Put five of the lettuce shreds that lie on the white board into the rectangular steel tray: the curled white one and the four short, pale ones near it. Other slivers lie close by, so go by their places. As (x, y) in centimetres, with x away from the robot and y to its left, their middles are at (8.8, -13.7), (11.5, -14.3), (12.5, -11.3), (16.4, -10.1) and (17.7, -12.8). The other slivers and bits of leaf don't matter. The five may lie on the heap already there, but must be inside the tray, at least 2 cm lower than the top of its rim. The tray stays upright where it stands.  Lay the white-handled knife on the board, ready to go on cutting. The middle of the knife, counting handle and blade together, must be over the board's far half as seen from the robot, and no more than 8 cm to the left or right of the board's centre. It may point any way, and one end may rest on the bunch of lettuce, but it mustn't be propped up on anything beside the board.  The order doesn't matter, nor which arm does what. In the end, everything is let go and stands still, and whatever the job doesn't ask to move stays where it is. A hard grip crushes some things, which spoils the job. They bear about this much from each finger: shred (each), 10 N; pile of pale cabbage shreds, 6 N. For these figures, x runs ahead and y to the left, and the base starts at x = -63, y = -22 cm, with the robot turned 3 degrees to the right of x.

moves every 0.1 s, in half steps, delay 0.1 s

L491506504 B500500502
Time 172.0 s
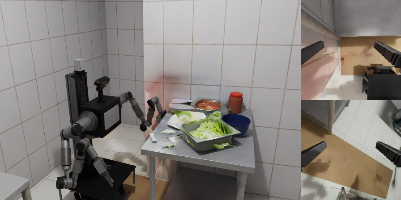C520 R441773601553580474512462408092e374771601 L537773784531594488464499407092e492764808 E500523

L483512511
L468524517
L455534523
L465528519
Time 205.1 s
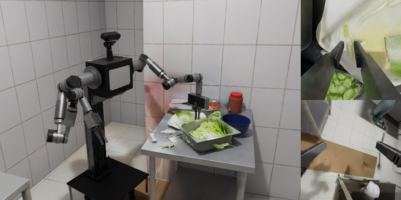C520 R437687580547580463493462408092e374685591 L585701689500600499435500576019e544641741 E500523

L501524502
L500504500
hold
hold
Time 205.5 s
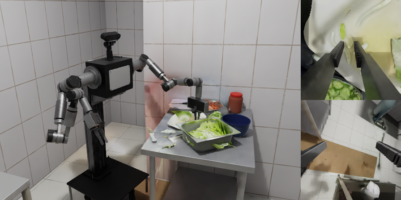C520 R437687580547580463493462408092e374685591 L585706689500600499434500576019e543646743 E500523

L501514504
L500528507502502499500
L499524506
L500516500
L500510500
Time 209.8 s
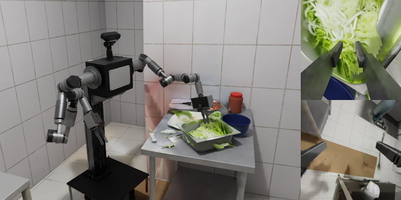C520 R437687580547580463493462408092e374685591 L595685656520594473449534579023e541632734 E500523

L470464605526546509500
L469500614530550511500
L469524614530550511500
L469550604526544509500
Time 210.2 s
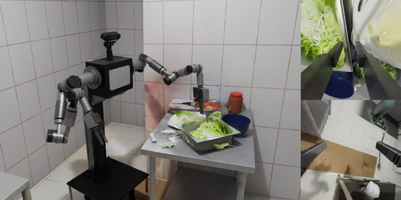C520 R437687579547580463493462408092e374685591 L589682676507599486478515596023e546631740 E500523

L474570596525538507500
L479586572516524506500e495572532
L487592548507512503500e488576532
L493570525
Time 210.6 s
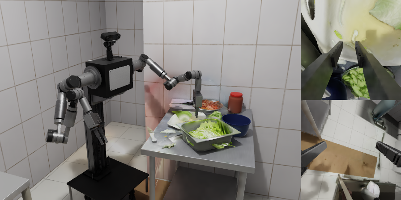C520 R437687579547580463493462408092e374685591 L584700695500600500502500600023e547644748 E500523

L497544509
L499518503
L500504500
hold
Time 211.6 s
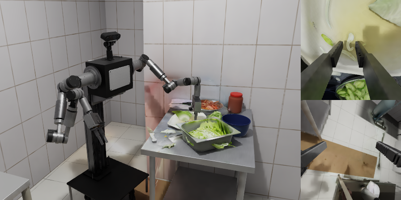C520 R437687579547580463493462408092e374685591 L584708696500600500502500600023e546650750 E500523

L500516500
L500510500
L500506500
hold
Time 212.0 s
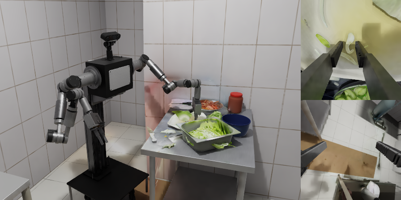C520 R437687579547580463493462408092e374685591 L584711696500600500502500600023e546651751 E500523

hold
L500500500498498501489
L500500500500500500489
L500500500500500500495
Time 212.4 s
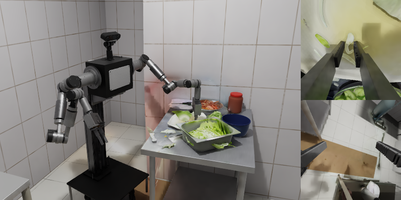C520 R437687579547580463493462408092e374685591 L584711696500600500502500600015e546651751 E500523

hold
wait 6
L500484500
L501468497
L506436484499500498500
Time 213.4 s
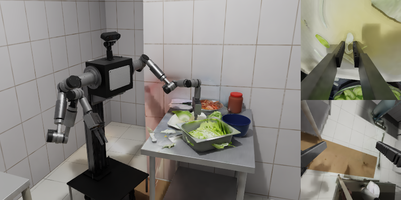C520 R437687579547580463493462408092e374685591 L584708696500600501501499600015e546649750 E500523

L510408472497500495500
L520400445488500489500
L527406423480500485500
L534426404475500478500
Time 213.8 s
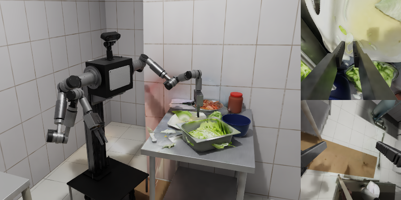C520 R437687579547580463493462408092e374685591 L588691687505600494502506600015e547640745 E500523

L537446392474500476500
L537478387475500478500
L540504385476500480500
L530542409483502485500
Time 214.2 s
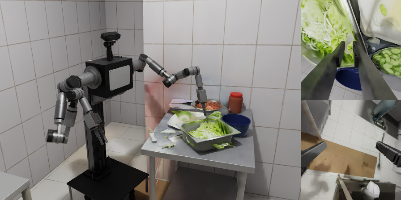C520 R437687580547580463493462408092e374685591 L597683661523594473504526596015e544635738 E500523

L521570432489502491500
L510560464495500496500
L502538489
L501520497
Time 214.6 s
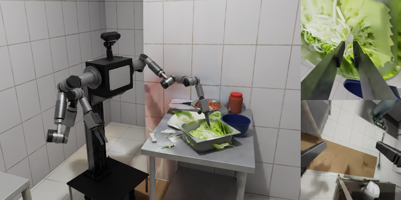C520 R437687579547580463493462408092e374685591 L600694652527591468506531595015e541636735 E500523

hold
hold
hold
L500500500500500500511
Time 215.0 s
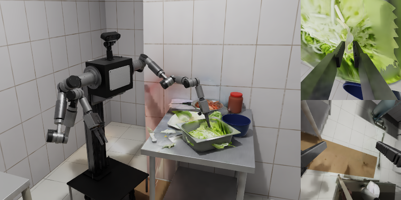C520 R437687579547580463493462408092e374685591 L600695652527591468506531595015e541637734 E500523

L500498500500500500511
L496482501500498500505
L493466500
L458448499492480513500
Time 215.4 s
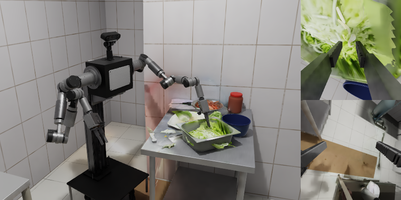C520 R437687579547580463493462408092e374685591 L599693652527591469505531595025e540637734 E500523

L421436498485460527500
L398454500481448535519
L386466496477438540519
L387482498476434543509
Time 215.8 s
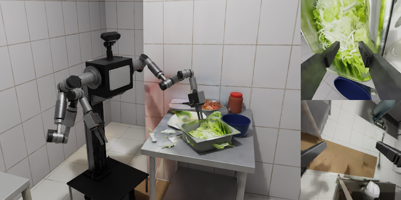C520 R437687579547580463493462408092e374685591 L579681651518591463459541582044e535644733 E500523

L391492497476434543500
L392500499476436543500
L392504499476436543500
L390512498476434543500
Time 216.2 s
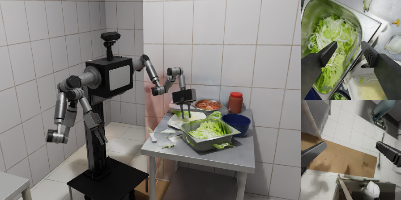C520 R437687579547580463493462408092e374685591 L558679650510588454418533546044e522657730 E500523

L384516497476434543500
L377524497478440539500
L372532498479444536500
L374544499487466523500e420564545
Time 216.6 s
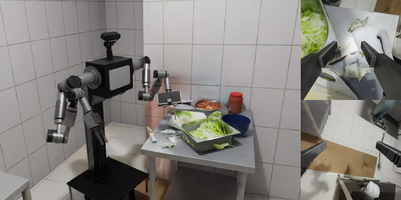C520 R437687579547580463493462408092e374685591 L529683649510581442401505490044e495672730 E500523

L378554499495488511500e461562560
L402572502
L419584502
L453568503
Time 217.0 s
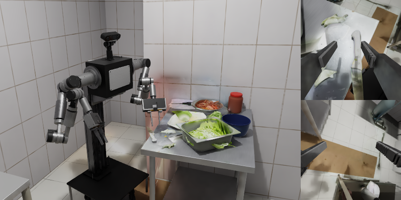C520 R437687579547580463493462408092e374685591 L509694649509579439401500485044e483682738 E500523

L482546502e505520533
L496522501e513510515
L501506502
hold
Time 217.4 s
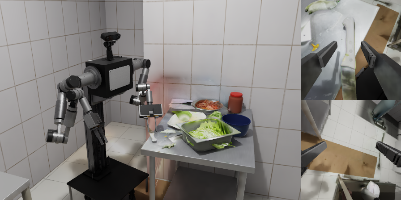C520 R437687579547580463493462408092e374685591 L504703649509580440401500485044e481687745 E500523

hold
L498510494
L499520488501498502500
L500530490
L498540494500498500500
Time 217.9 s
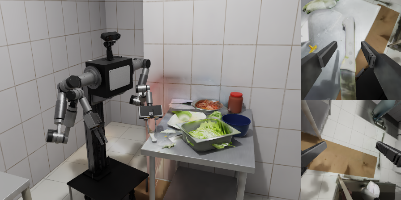C520 R437687579547580463493462408092e374685591 L504706647509579440401499484044e481687746 E500523

L499530498
L500518500
L500506500500498500460
L501502502500498500460
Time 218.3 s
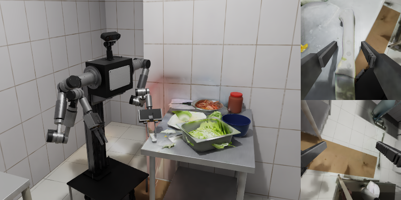C520 R437687579547580463493462408092e374685591 L504711647510580440401499483038e480689748 E500523

L500500500500500500467
L500500500500500500478
L500500500500500500478
L500500500500500500478
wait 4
L500484500
L500468500
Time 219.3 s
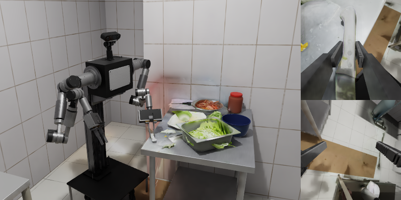C520 R437687579547580463493462408092e374685591 L504711647510580441402500483023e480688748 E500523

L510436510500504500490
L520406518500508500490
L551432550500514500490
L580468581503518501490
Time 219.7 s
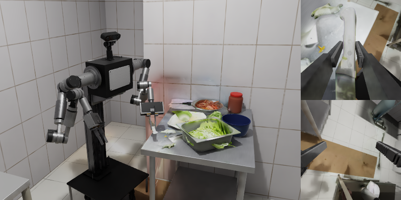C520 R437687579547580463493462408092e374685591 L510696653506580440401500489023e487685744 E500523

L596490590503518501490e591506534
L597496584500522500490e598504544
L604500581502524499490
L610498575502524499490
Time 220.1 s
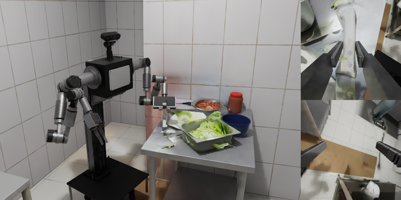C520 R437687579547580463493462408092e374685591 L531695672495581441400499506023e505685750 E500523

L613496566502522499490
L616496559502520499490
L620496551500518500490
L625496545500514500490
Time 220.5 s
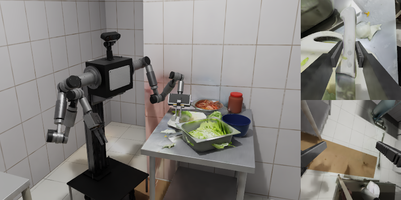C520 R437687579547580463493462408092e374685591 L553696684487582444402499521023e522680757 E500523

L625506538500508500490
L622514533
L580536521
L538556510
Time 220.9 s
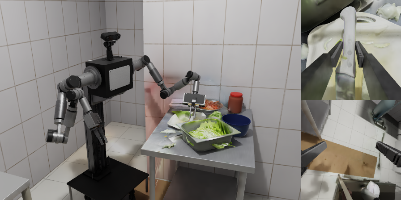C520 R437687579547580463493462408092e374685591 L580700692485582444403500526023e538670764 E500523

L512544504
L501522502
L500508500
hold
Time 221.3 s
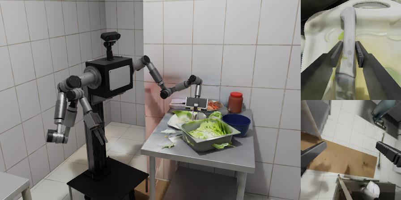C520 R437687579547580463493462408092e374685591 L581707692484582444404499526023e538671766 E500523

hold
hold
L500500500500500500528
L500500500500500500528
L500500500500500500522
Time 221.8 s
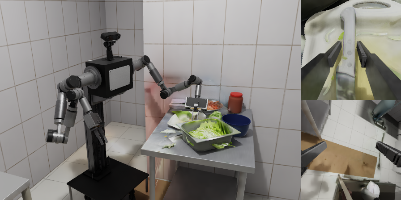C520 R437687579547580463493462408092e374685591 L581707692484582444404499526041e538671766 E500523

L500500500500500500509
hold
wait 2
L500480500
L500462500
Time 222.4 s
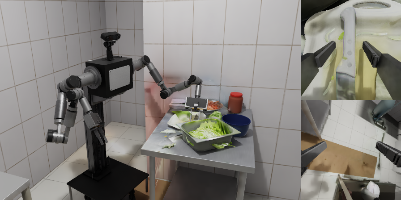C520 R437687579547580463493462408092e374685591 L581706692484582445404499527050e539669766 E500523

L502424499
L502392499
L502412499
L500442500
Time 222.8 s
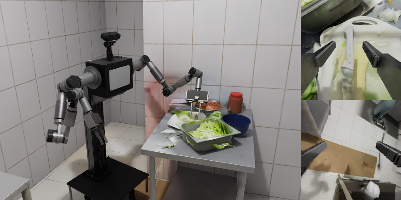C520 R437687579547580463493462408092e374685591 L581688692484582444404500527050e543664763 E500523

L500474500
L502494499
hold
hold
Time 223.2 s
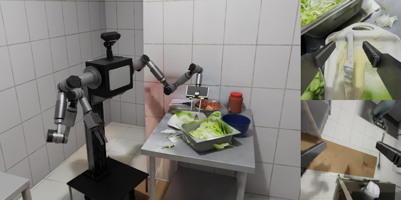C520 R437687579547580463493462408092e374685591 L581684692484582444404500526050e544661762 E500523

hold
hold
hold
hold
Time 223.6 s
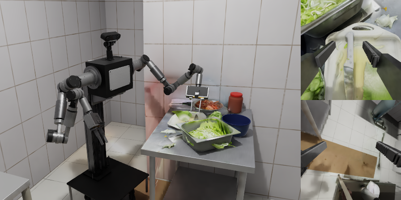C520 R437687579547580463493462408092e374685591 L581684692484582444404500526050e544661762 E500523

hold
hold
hold
hold
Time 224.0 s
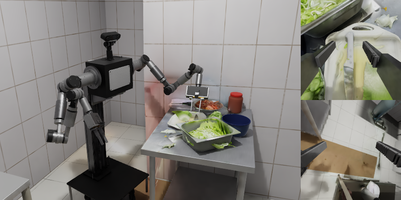C520 R437687579547580463493462408092e374685591 L581684692484582444404500527050e544661762 E500523

hold
hold
hold
hold
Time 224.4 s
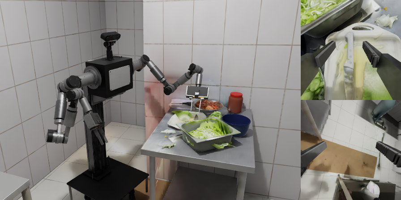C520 R437687579547580463493462408092e374685591 L581684692484582444404500527050e544661762 E500523

done
